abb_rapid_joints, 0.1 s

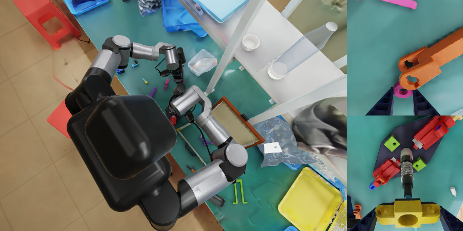R joints -82 -26 70 -103 -73 76 93, 277 102 168, 0 20 -98, -100 -2 -1, 72. L joints -50 54 -60 -72 75 52 -77, 448 253 13, 16 -14 -98, 65 76 0, 23. Camera 118 -109 1044, 13 19 -97, 81 -58 0
T_ROB_R: MoveAbsJ [-82.1,-25.7,70.0,-102.6,-72.9,75.9,92.6], vmax, fine, tool0;
T_ROB_R: g_MoveTo 71.7;
T_ROB_L: MoveAbsJ [-50.5,54.0,-60.0,-72.2,75.4,52.1,-76.8], vmax, fine, tool0;
T_ROB_L: g_MoveTo 23.3;

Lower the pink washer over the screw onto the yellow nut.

T_ROB_R: MoveAbsJ [-81.0,-25.3,71.1,-101.8,-71.9,74.8,91.9], vmax, fine, tool0;
T_ROB_R: g_MoveTo 31.0;
T_ROB_L: g_MoveTo 0.0;
